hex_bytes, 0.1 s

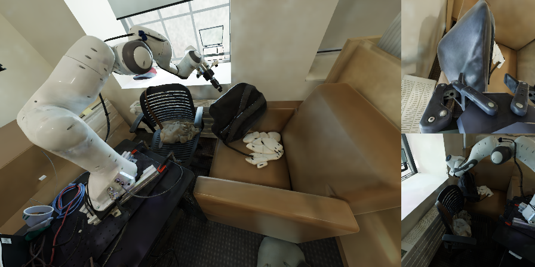R 67 470 858, 55 78 -30, -8 -31 -95, 88. Camera 543, -13 71 69, 98 18 0

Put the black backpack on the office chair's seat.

7FF7F988A800800800004
